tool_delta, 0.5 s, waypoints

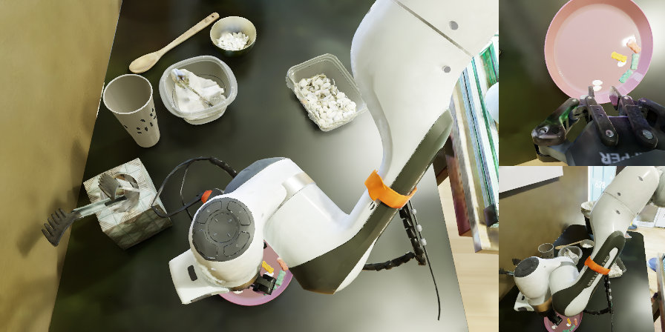R -23 752 142, 2 100 4, 92 0 -38, 32. Camera 817, 0 89 45, 100 0 0

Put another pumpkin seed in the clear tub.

R493501519500502497500
